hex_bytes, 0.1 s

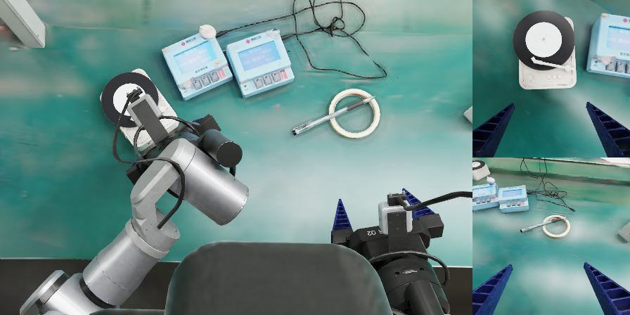R 222 1011 112, -12 58 81, 99 -2 16, 103. L -124 1077 221, -29 87 41, 82 0 58, 103. Camera 1152, 0 98 18, 100 0 0

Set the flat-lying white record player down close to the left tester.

80080080080080080000080880088C800800800000
